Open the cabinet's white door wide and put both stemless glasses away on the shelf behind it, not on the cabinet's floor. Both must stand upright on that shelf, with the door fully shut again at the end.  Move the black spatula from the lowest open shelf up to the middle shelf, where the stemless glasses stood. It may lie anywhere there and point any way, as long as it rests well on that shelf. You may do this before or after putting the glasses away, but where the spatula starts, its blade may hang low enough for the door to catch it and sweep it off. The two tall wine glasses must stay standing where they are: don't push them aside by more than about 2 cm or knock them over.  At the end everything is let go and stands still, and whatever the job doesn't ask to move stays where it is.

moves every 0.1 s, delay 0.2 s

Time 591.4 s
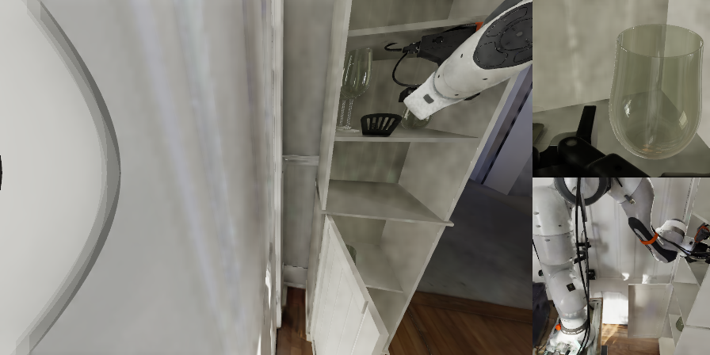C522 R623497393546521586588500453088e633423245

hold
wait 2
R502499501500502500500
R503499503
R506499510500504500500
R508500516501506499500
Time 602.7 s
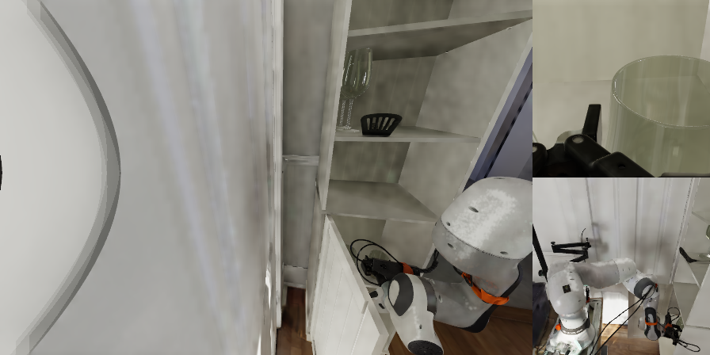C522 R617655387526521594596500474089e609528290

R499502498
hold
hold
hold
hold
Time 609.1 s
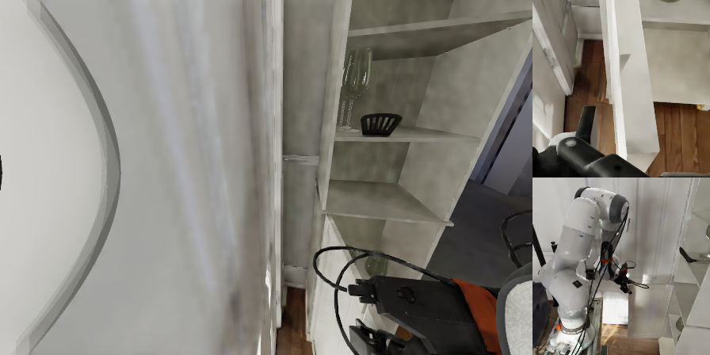C522 R553595296509571570599500488089e597442256

R503499500
R506499500
R515499499500500500500
R525499499500501500500
R539498499500503500500
R550496499501505501500
R562494503501506502500
R571493506501506502500
R577492512501507502500
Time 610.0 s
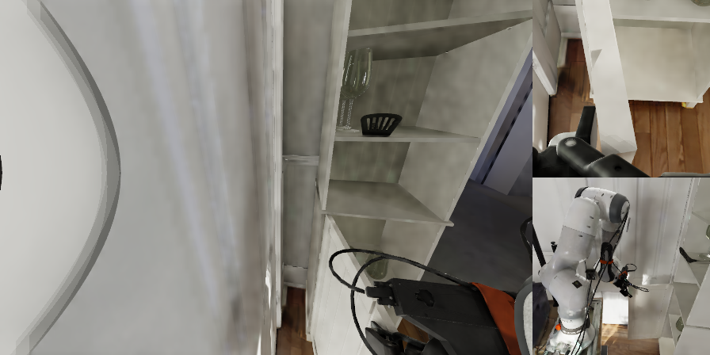C522 R564597296514571569598498483089e599441257

R580492516501507502500
R579492522502507502500
R578492526502506503500
R574493532503506502500
R571494537504505502500
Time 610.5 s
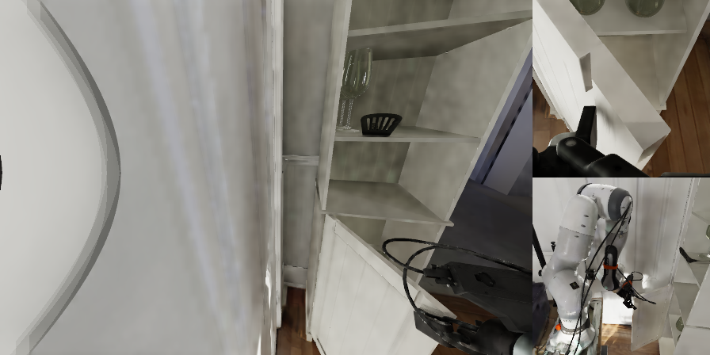C522 R592598303520570568597497474089e606438260

R566495542505505501500
R561497545506504501500
R555499549507503501500
R550502554508502500500
R543504557508501500500
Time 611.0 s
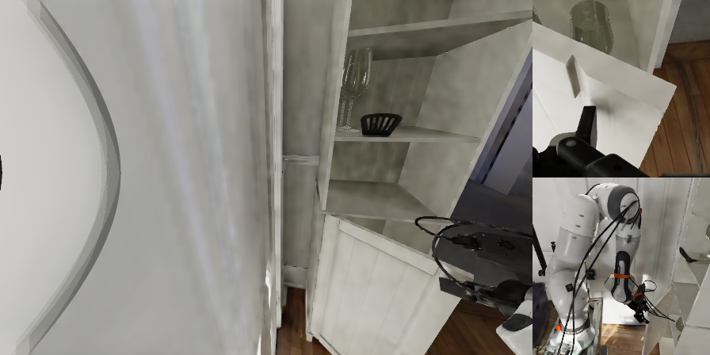C522 R617597319526567570595498468089e615438267

R537506559509501499500
R530507557508500499500
R524508554507499500500
R517508548506499500500
R513507543505499501500
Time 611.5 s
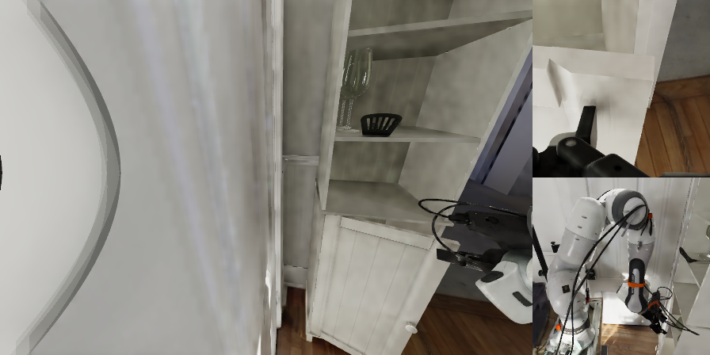C522 R632597339529560575594498466089e620442274

R509507536504499501500
R506506532503498501500
R504505526502498502500
R503505522
R502504516
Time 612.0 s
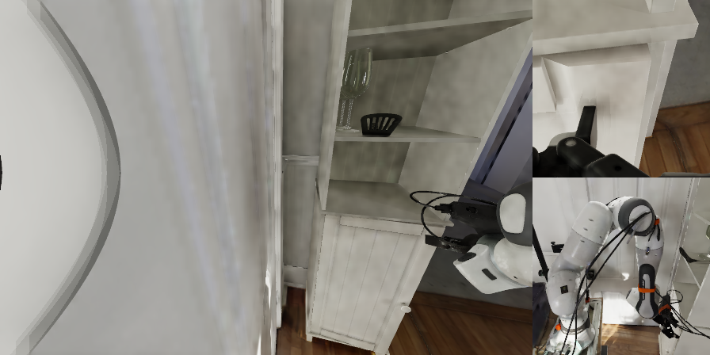C522 R636598353530556577594498465089e621447279

R501503512
R500503508
R500502508
R500501508
R500501508
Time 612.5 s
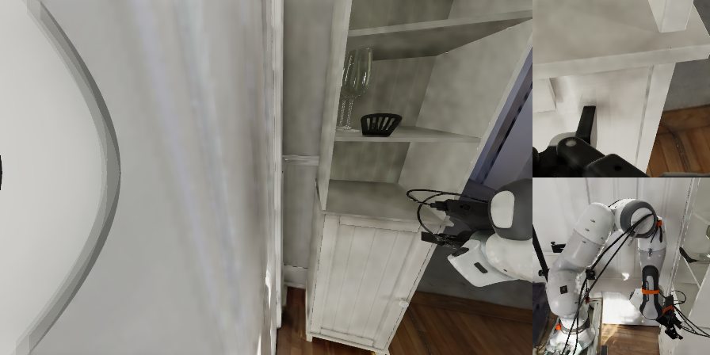C522 R637599355529556577594499465089e622448280

R499499504
R497496500
R493490490
R488483479
R481475465
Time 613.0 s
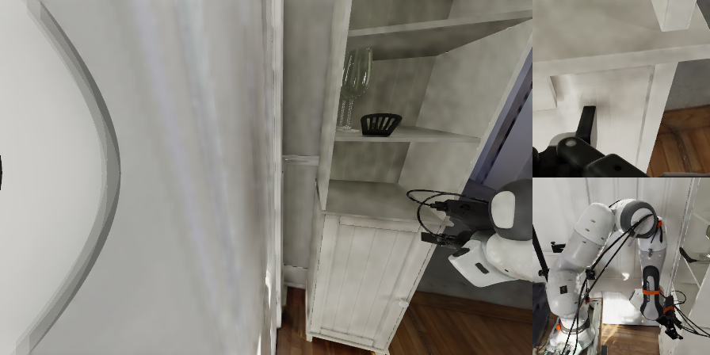C522 R637599355528557577594498467089e622447279

R477467452
R476463448
R479461449
R486466458
R493471467
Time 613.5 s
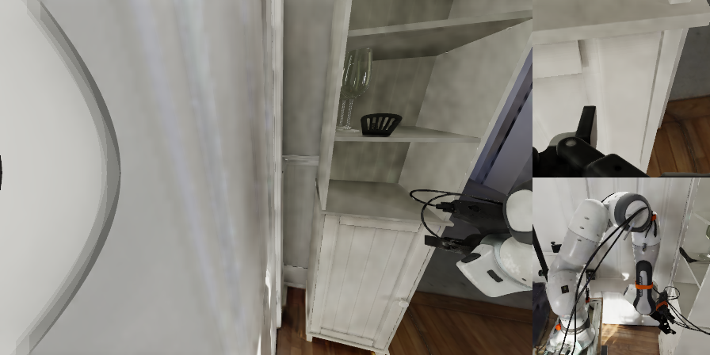C522 R629593344527558577594501467089e621442274

R498478477
R501484483502500497500
R502487487501500497500
R502489489501500497500
R501490490501500497500
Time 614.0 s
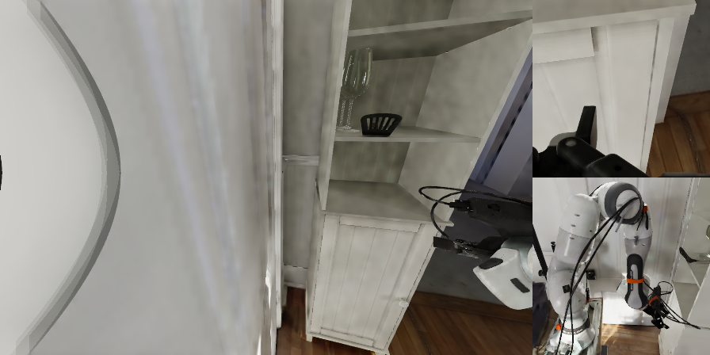C522 R627589338526558577594502466089e621437268

R501490490501500497500
R500491491
R500492494
R500495497
R500498500
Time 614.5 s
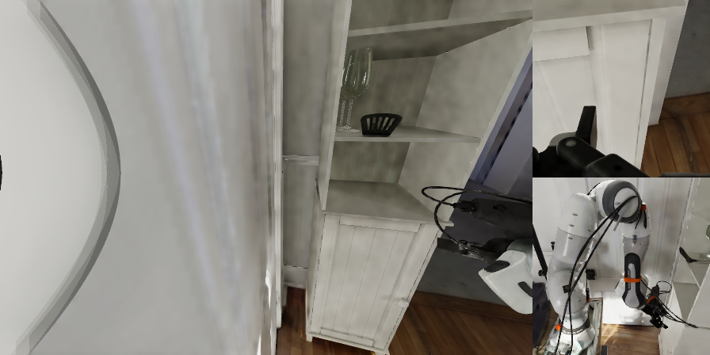C522 R627587336528557578594500466089e621436266

hold
R500502501
R500502501
R500502501
R500502501
R500502501
R500502501
R500502501
R500502501
R500502501
R500502501
R500502501
R500502501
R500502501
R500502501
R500502501
hold
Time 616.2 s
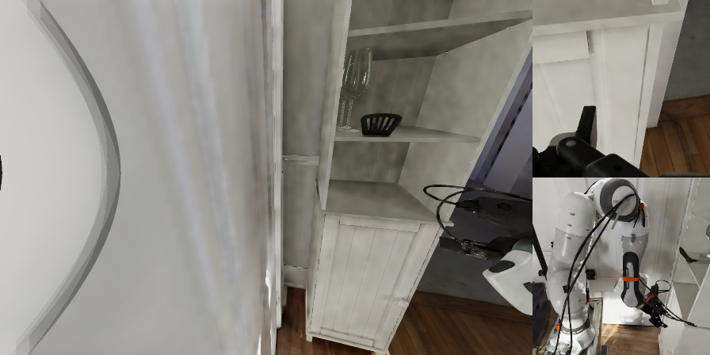C522 R627586336528556578594500467089e622435265

hold
hold
hold
hold
hold
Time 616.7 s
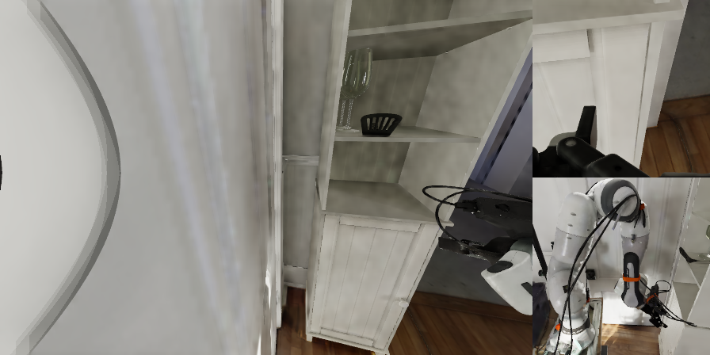C522 R627586336528556578594499467089e621435265

done
